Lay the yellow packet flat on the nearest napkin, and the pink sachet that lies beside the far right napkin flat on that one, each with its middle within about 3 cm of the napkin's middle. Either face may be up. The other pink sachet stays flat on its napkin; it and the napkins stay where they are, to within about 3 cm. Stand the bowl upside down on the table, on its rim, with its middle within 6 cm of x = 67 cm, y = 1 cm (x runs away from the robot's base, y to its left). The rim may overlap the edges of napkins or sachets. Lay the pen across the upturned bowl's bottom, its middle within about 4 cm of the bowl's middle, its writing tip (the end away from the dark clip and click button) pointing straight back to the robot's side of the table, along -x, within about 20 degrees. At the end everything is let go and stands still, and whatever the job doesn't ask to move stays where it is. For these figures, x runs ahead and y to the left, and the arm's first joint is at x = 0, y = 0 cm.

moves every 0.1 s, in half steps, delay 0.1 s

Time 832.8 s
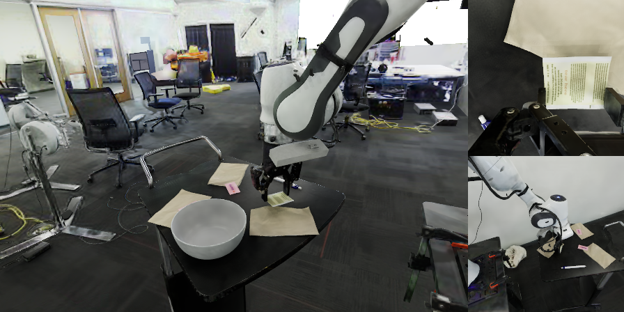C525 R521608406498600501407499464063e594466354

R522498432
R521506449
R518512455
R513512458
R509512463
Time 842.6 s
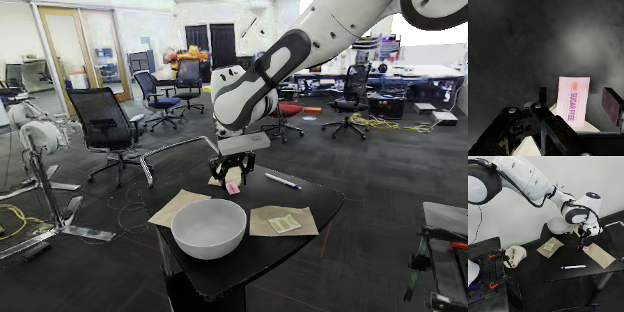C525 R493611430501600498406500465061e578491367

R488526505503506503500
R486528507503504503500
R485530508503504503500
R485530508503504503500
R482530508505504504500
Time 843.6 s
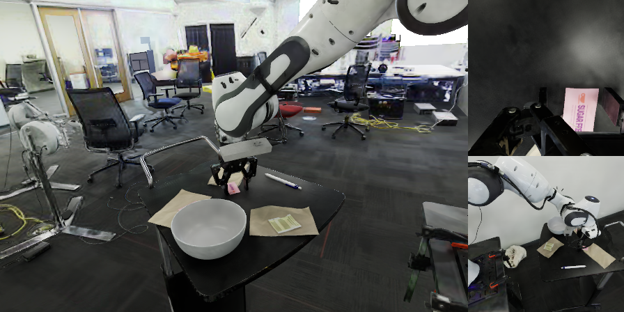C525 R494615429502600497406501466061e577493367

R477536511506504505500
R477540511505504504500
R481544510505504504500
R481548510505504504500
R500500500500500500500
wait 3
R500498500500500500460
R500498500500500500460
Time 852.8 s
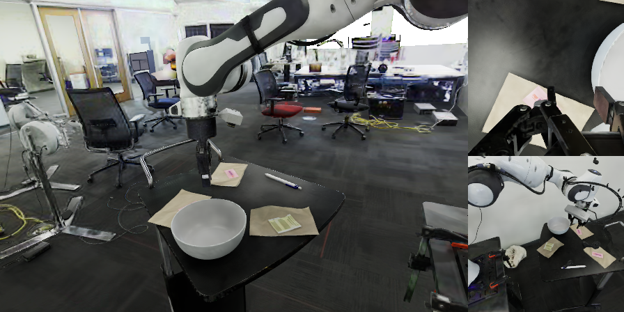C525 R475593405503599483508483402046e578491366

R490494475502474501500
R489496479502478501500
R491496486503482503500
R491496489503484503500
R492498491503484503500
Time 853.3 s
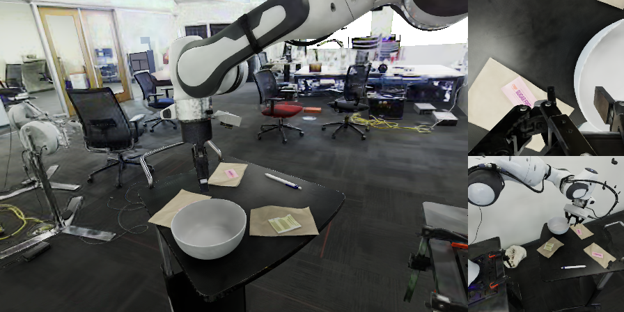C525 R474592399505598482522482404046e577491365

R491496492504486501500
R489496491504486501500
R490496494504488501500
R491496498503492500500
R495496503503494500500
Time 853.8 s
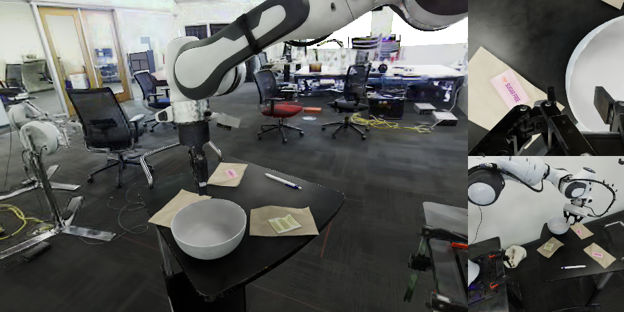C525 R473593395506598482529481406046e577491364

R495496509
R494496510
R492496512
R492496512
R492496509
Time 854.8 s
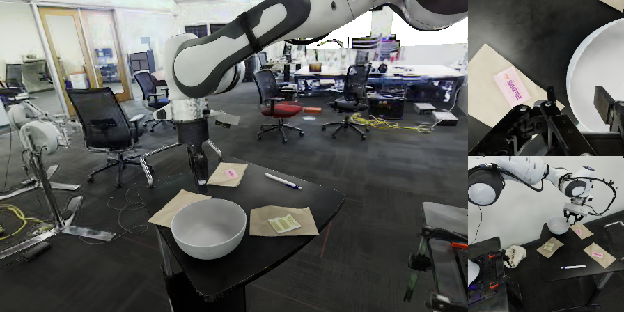C525 R473591396506599484532483407046e577491365

R496506499
R496504499
hold
hold
hold
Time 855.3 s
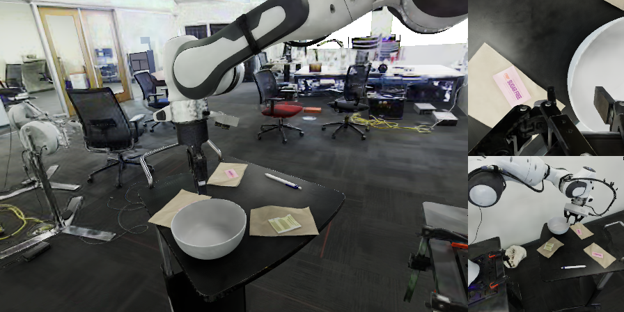C525 R472592396506598483532482407046e576492365

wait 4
R501518496
R499534492
R498534493
R498540493502500501490
R494538495502500504490
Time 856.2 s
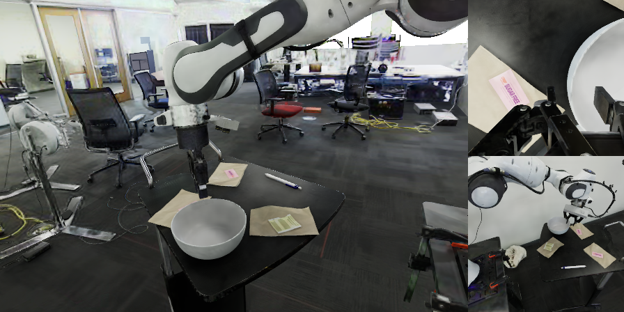C525 R473595396508598483531481407045e576493365

R493536496503500505492
R493532496
R495530496
R495522496
R497520497
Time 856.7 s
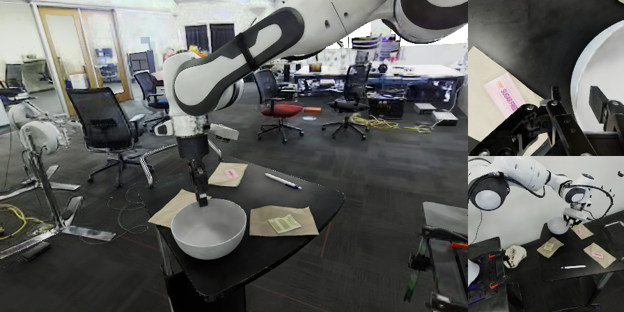C525 R472601395507598482531481407036e575495366

R497520497
R500522497
R500522497
R498516499503500503464
R498512499503500503464
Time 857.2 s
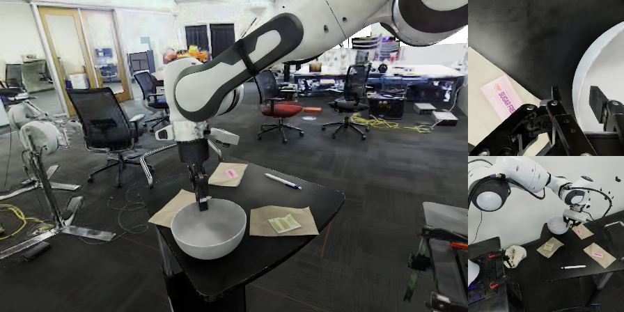C525 R472603394507598482531481407035e574496366

R497508500505500504466
R497506500505500504476
R497504500505500504485
R497504500505502504495
R500504500
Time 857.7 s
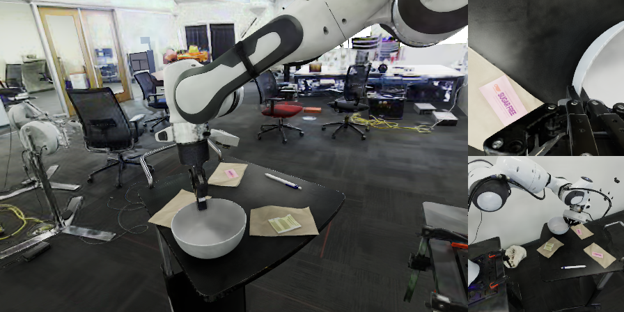C525 R472604394507598483531481407004e574497366

R503504500
R504504501
R504504501
R504504501
R504504501
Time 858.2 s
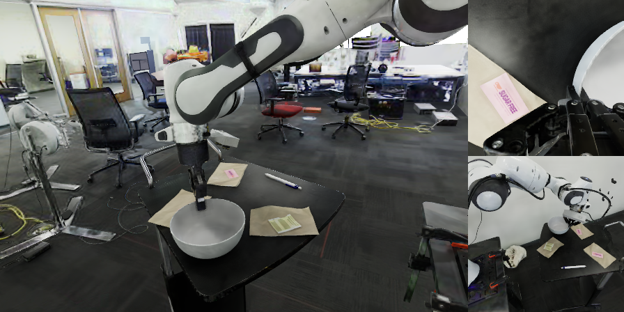C525 R472604394506598483531482407004e574496366

R504504501
R504504501
R504504501
R504504501
R504504501
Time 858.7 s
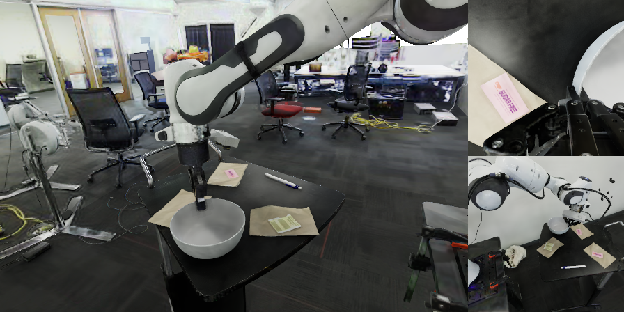C525 R472604394506599484531483406004e575495365

R504504501
R504504501
R504504501
R504504501
R504484501
R504466501502500501496
R509434505516500506496
R515404508529500509496
R525390508542498510496
R534388503546500511496
R541404502549500511496
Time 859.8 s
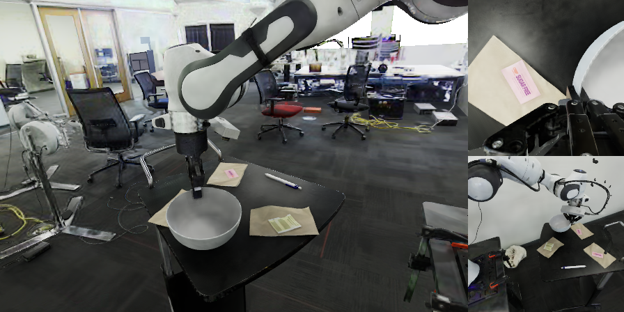C525 R470594397499600499532499405004e577487361

R546424503548500512496
R547438507549500514496
R546444508549500514496
R543446509549502514496
R540444506546502514496
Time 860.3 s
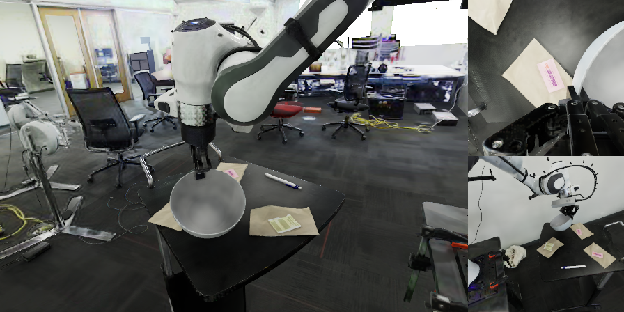C525 R473582399489594532531533411004e584472349

R536444508546502514496
R535446509548502515496
R530448511548502515496
R528452511546502517496
R526454512546502517496
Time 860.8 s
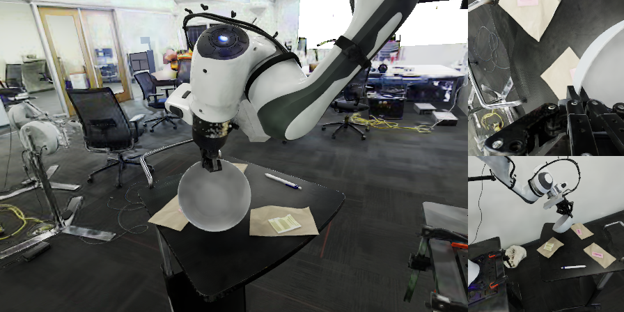C525 R477575400481578560526563426004e589465339

R524456515549502517496
R524456518551504518496
R524454521554506518496
R521454521554506518496
R518454521556506518496
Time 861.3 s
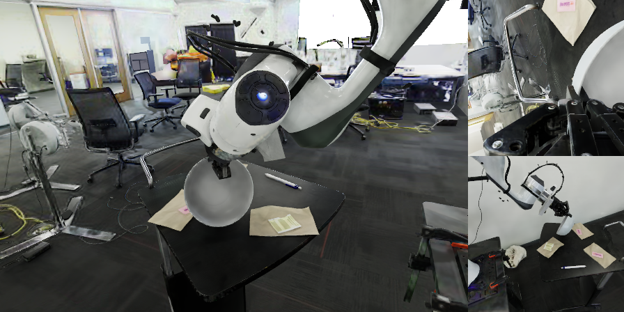C525 R481571401472555579519584448004e590464332

R514456523556504518496
R510458522558504519496
R507466522558504519496
R506472521558504519496
R504484520559502520496
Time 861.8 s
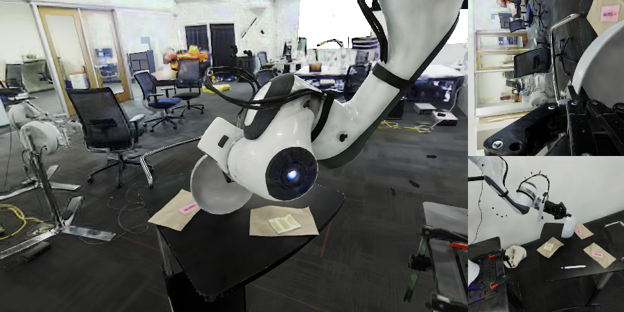C525 R486567403469525592509597477004e587466326

R501492520559502520496
R498500517559502520496
R497502513555502519496
R488500511546500517496
R482496508541500514496
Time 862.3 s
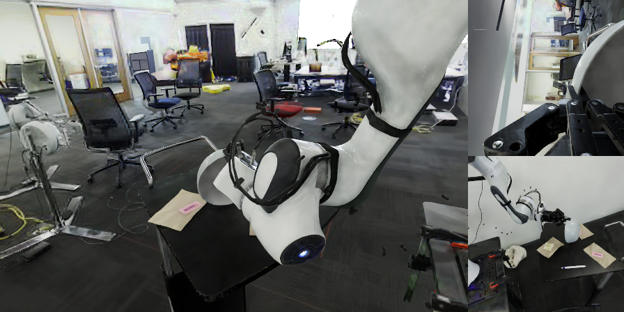C525 R490570405469494595499600506004e577476319

R479492508536500513496
R481490507533500513496
R482492505532500512496
R483494504530500511496
R483490501525500508496
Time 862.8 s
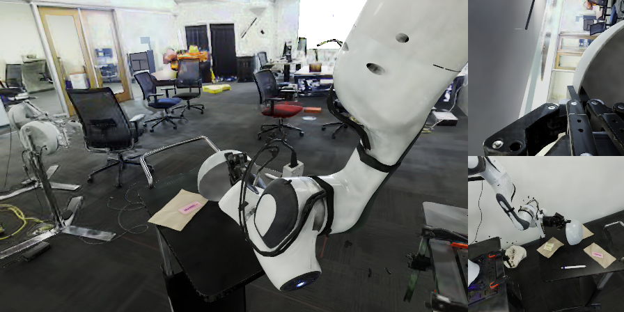C525 R491573406469478592494598521004e570487316

R482486500520502507496
R483482498516502506496
R484478500513502506496
R487478499510502506496
R489480501510504506496
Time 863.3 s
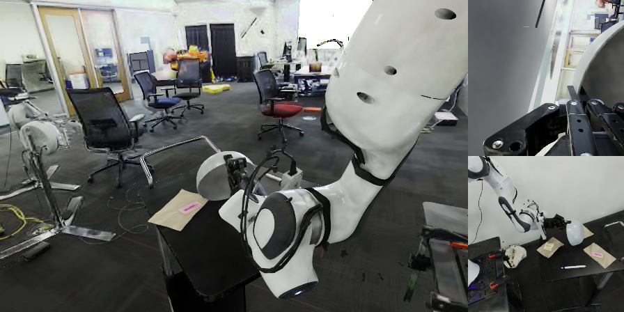C525 R490573406469472591492596527004e568491315

R490486499507502504496
R494494500506502502496
hold
hold
R504502501
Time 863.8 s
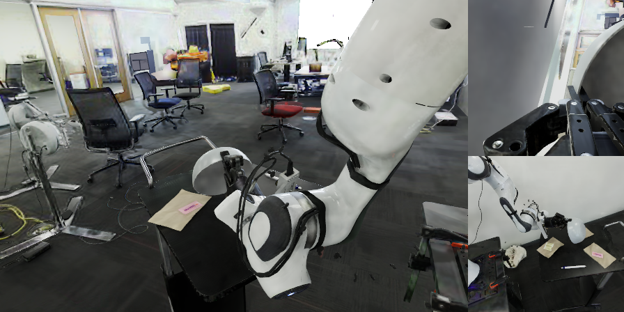C525 R488571406469468589490595531004e567493315

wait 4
R500504500
R500508500
R500514500
R500520500
R500524500
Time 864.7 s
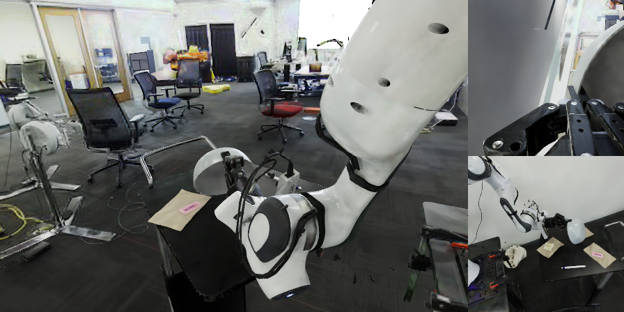C525 R489572406470467590490595531004e566494314

R498526499
R498528499
R497526500
R497526500
R499526502
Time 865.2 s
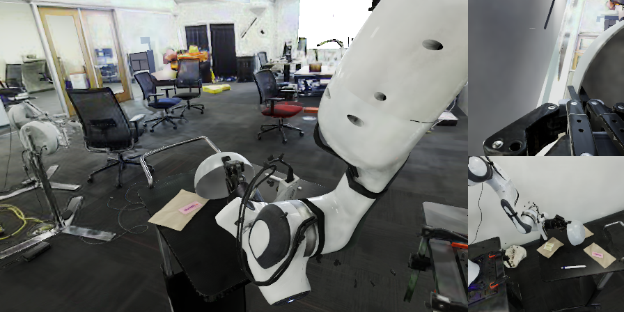C525 R489575406470468590491595531004e565496314

R499526502
R500530503
R500536503
R500500500500500500496
hold
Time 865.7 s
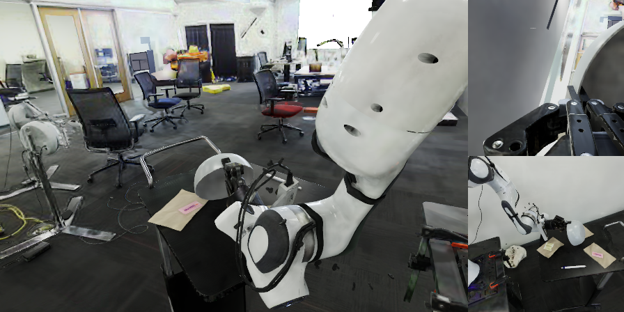C525 R488576406470466589491594533004e565498314

hold
hold
R500500500500500500514
R500500500500500500511
R500500500500500500511
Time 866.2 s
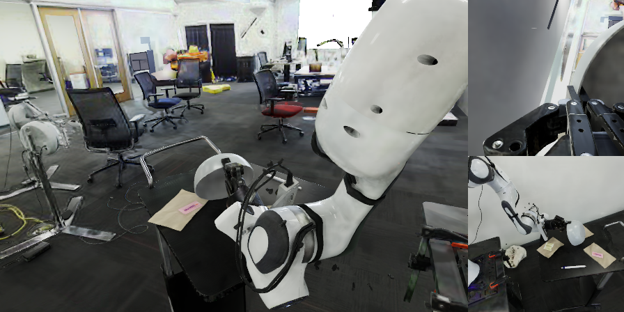C525 R488576406470465589491594533009e565498314

hold
hold
hold
hold
hold
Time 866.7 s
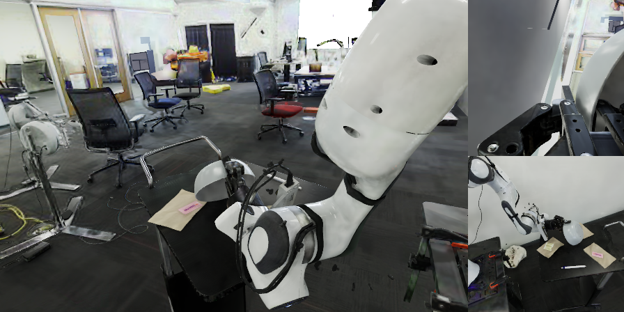C525 R488576406471465589491594533015e565498314

hold
hold
hold
R501496496493500499509
R505492494486500498509
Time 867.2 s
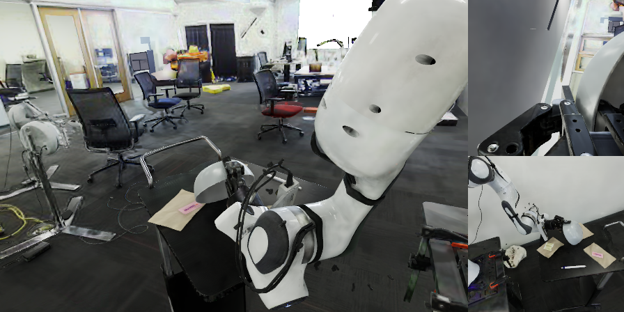C525 R488576406471466589491594533016e565498314

R510500482478500494518
R515512473471500491510
R521522467465498488519
R525528466464500487510
R528534468459500486520
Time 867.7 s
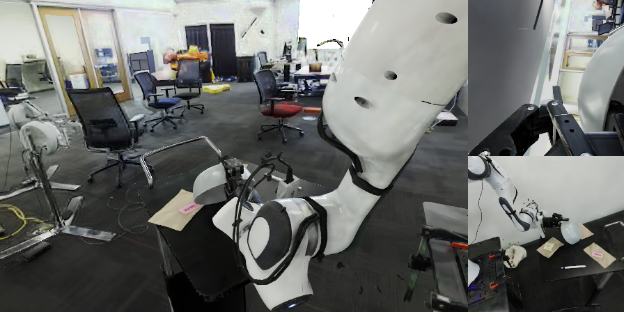C525 R488576402469476592493597523039e568492315

R531540471458502484511
R532544475455502485520
R533546478454504483511
R531552482454504483518
R530556484454504483510
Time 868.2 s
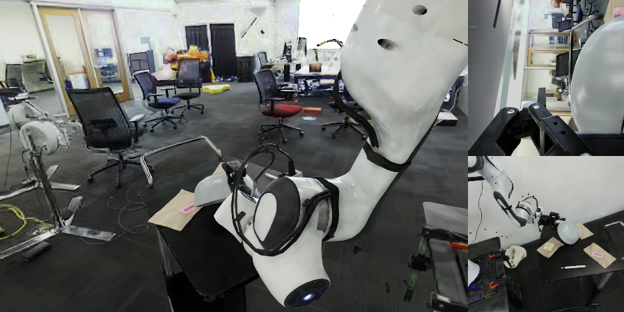C525 R489582397468500595500600500064e573482318

R529558485456502483515
R527560487458502484508
R526560491459502486513
R525560493462502485506
R524558491464502487506
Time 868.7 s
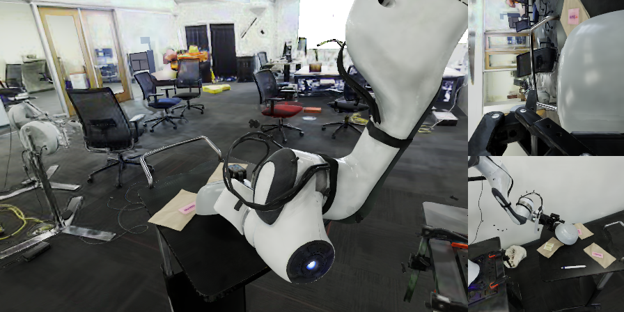C525 R490591395468525592508597477084e576476323

R524556491464504487500
R521550489468504488500
R516544490472502489500
R515532483480502493500
R515524476486502495500
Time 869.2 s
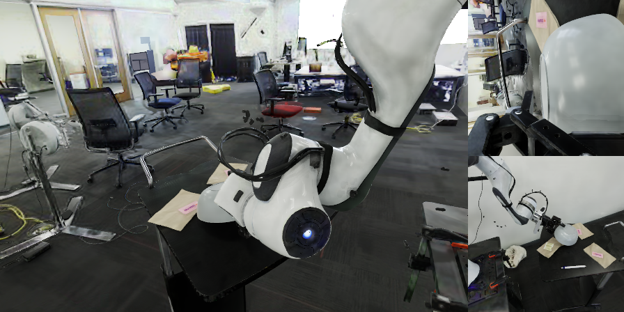C525 R491598395471541586513591461087e578475328

R518520465490502496500
R523518456491502495500
R530516444493502496500
R537512437494502495500
R543508426
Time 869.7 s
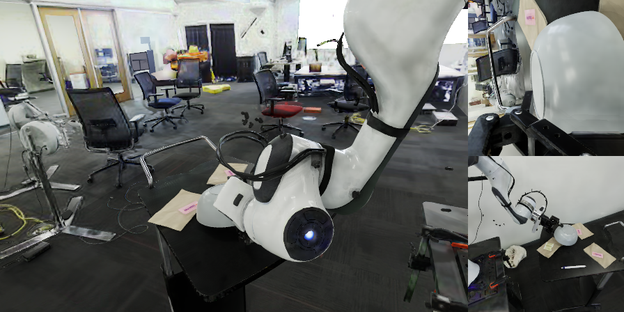C525 R492600390471545584514589457087e578474328

R549502420
R547488425498502490500
R548476433499500483500
R544450450495498469500
R540426466492496461500
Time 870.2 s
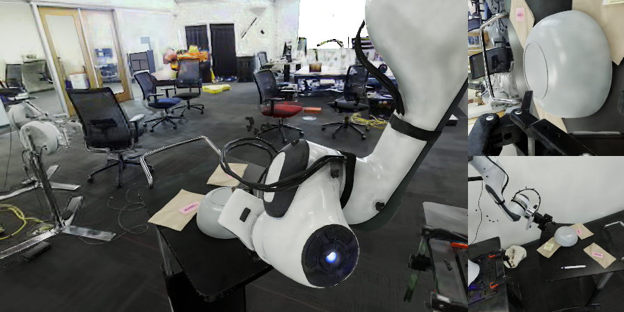C525 R495599377472548583519588456087e582470325

R533402486489494455500
R530388499486492453500
R528422501488494465500
R528462498489496479500
R529502491491498489500
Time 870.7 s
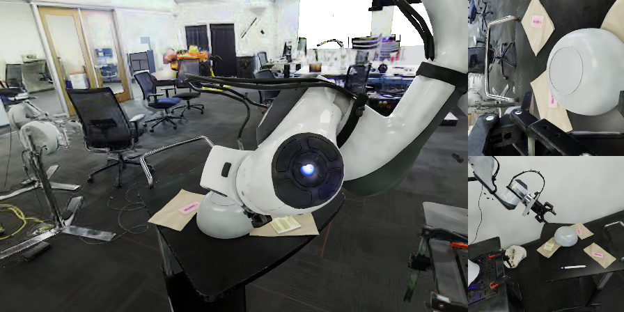C525 R496579376481556581541579455087e593461327

R529526485492500493500
R524530484491500495500
R519528487493500496500
R512520489494500498500
R505510494
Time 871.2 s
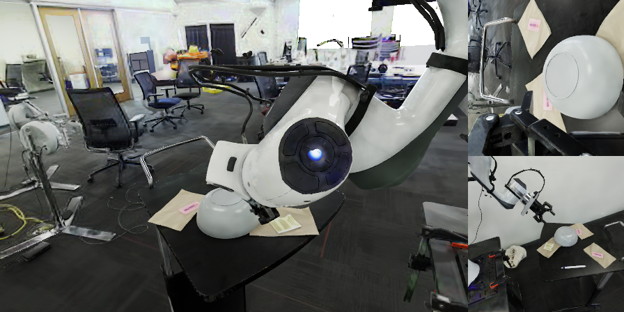C525 R499580376483558580544577453087e596459327

R501504498
hold
hold
hold
hold
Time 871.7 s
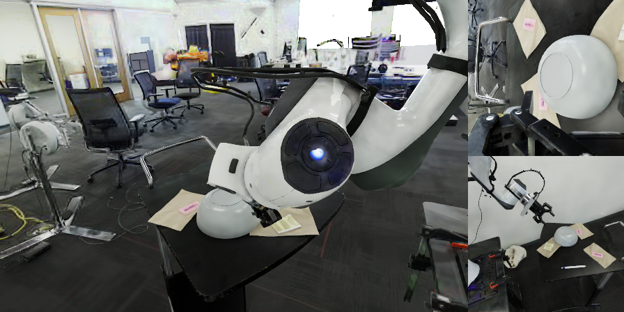C525 R499581375483559579544576452087e596459327

hold
hold
hold
hold
hold
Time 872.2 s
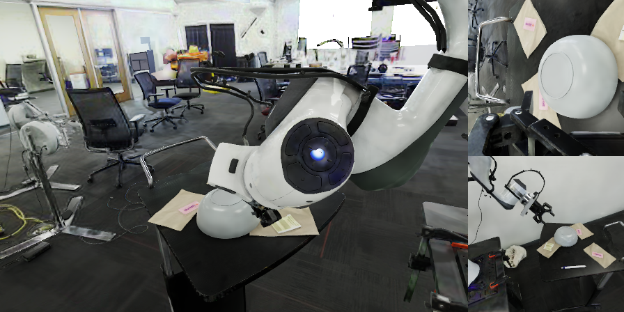C525 R499581375483559579544576452087e596459327

hold
R508500518495496485500
R517502536490490472500
R522500554485484463494
R523496565480482459494
R526494568479478457491
R526494568479476457500
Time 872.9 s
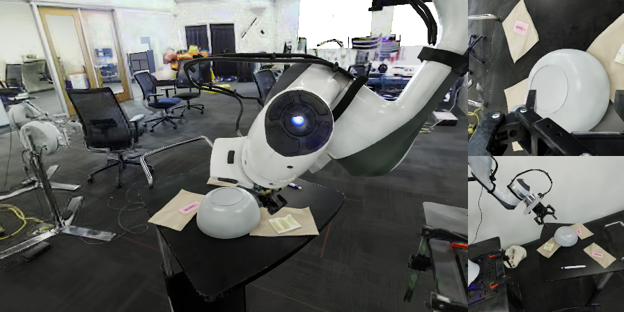C525 R503582382490567573561562451081e597458330

R526496565477474459493
R525498562476472460500
R524498564474470463493
R523498565472468465500
R521496567472468468493
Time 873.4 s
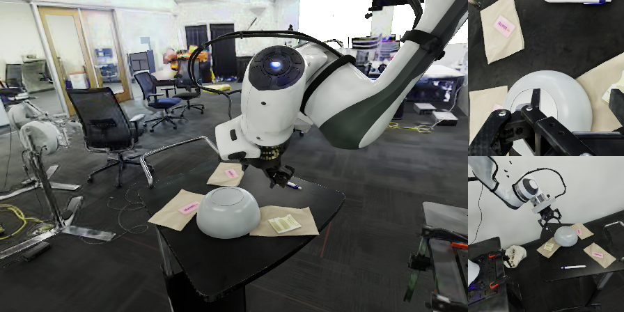C525 R509582394499579561583535455072e601457337

R520496568472466468500
R519498567473464471493
R518500564470462474500
R518502564470460476493
R517502565469460478500
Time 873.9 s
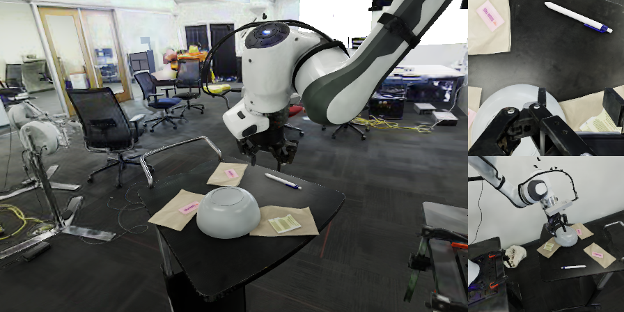C525 R515582407505589545595509471063e603457343

R516502567469460481493
R516504567469458484500
R516508570468458485493
R517512568468458485500
R519516567467456487493
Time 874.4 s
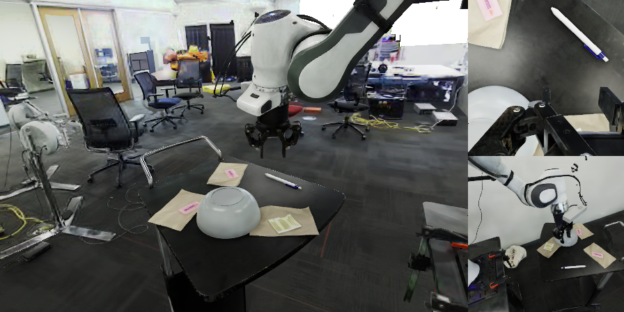C525 R521581419505596528600496497053e605457349

R516518564467456489500
R512522559466454494492
R511524555466454497500
R509528550469454499493
R506532548470452501500
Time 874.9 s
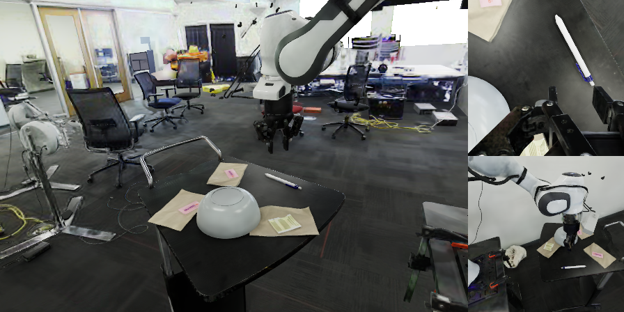C525 R526583431502599511596495526043e605460358

R507550549479452500495
R509566553486450498500
R503560540490462496500e504546575
R498566530491468498500
R493566523496472499500
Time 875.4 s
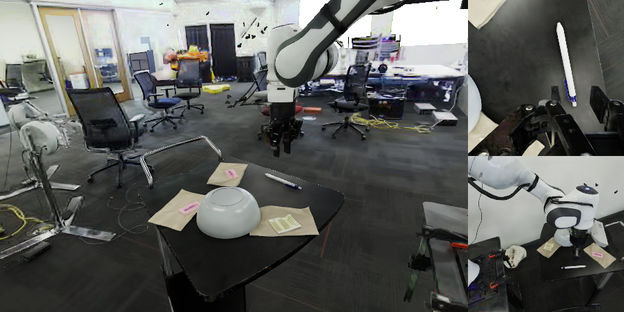C525 R530590439501600502585498553038e605466368

R493564520497476500500
R490560520499478502500
R489546519499484502500
R485538517499486502500
R485532514499488502500e522538551
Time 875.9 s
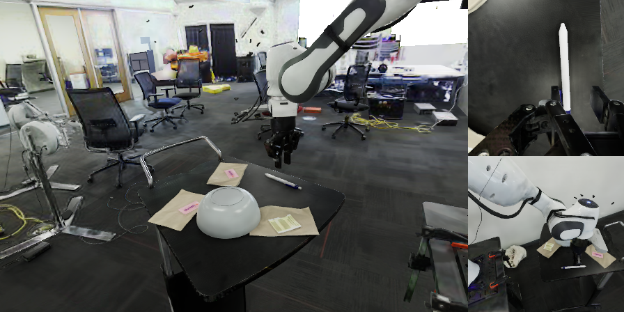C525 R531600441502600501578498563038e608471378

R485528511499488502500e525536551
R487526512497492503500
R491526513499496502500
R491524513499498502500
R488522511500496503500e526536544
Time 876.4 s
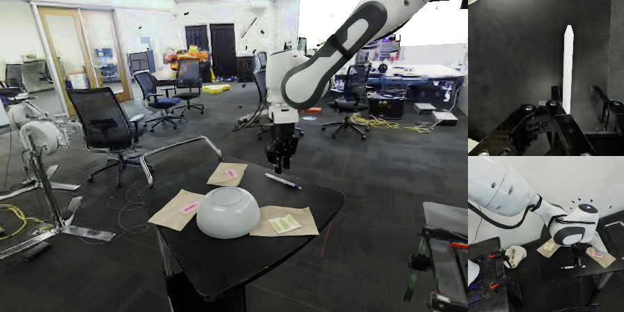C525 R531605441502600500573498569038e611475383

R486516509e525532541
R488510511
R491506513
R489502512
R488500511
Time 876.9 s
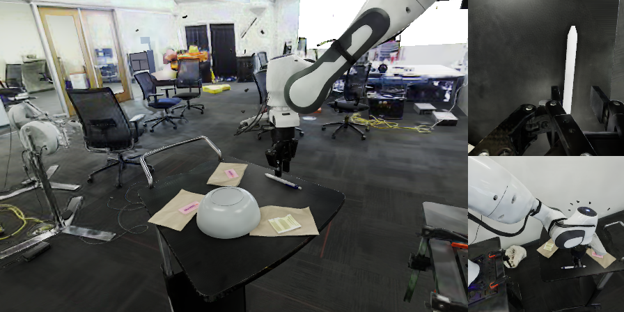C525 R531607441501600501571499571038e613478386

R491502508
R498502506
R503502503
hold
hold
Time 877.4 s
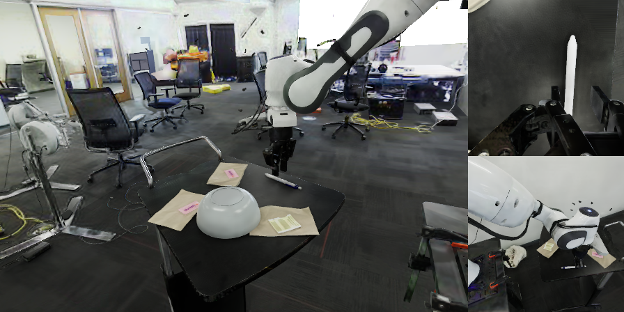C525 R529607443500600501572500570038e614479388

hold
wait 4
R501504498
R501510498
R501514498
R500520497e516522524
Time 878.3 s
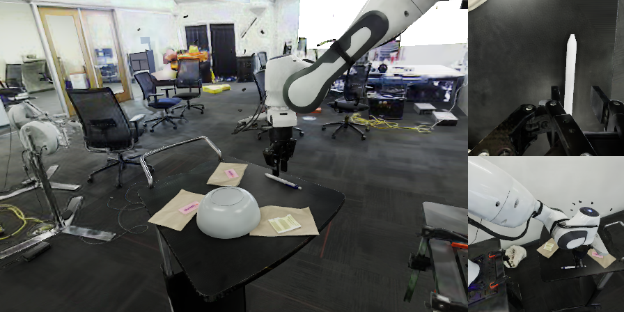C525 R529608443500600500572500570038e614480389

R500524497e520528528
R497524497
R496526499
R496524499
R493522499e516530524
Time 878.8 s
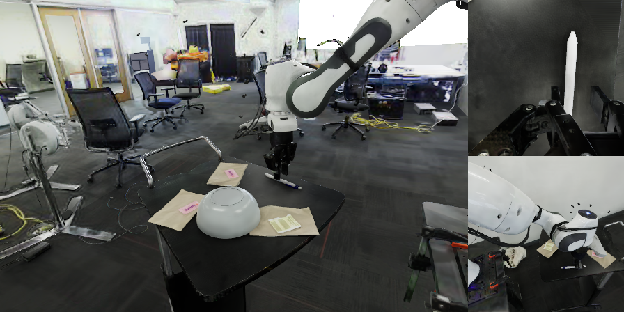C525 R530611442501600501572498570038e617482392

R491518498e519530527
R493518499
R493520499
R493520499
R491520498e513530522
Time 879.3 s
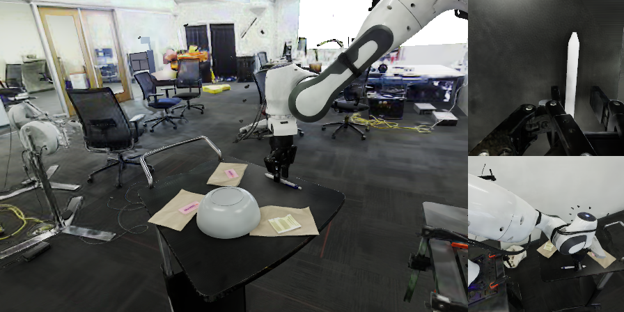C525 R530613442501600501572498570038e619486394

R491518498e514530523
R493518496
R494522498
R494526495
R494530495
